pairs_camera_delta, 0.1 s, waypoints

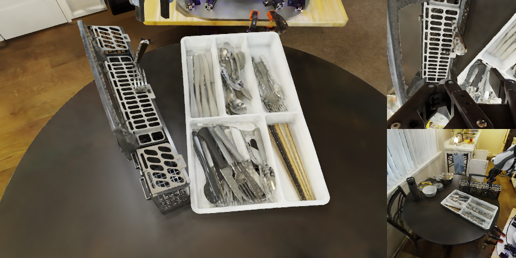R -74 -212 454, -6 77 63, 81 -33 48, 46. Camera 569, -1 -46 -89

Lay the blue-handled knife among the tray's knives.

position x=-13 y=+10 z=+10 rotation rx=-4.6 ry=-2.6 rz=-1.7 grip=+1
